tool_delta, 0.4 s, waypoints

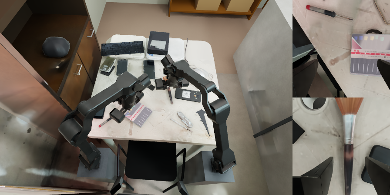R 144 816 535, -2 98 19, 99 0 13, 45. L -96 729 339, -18 98 -1, 56 11 82, 86. Camera 866, 0 87 50, 100 0 0

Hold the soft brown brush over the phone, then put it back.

R501500537500500500499 L500500500500500500501
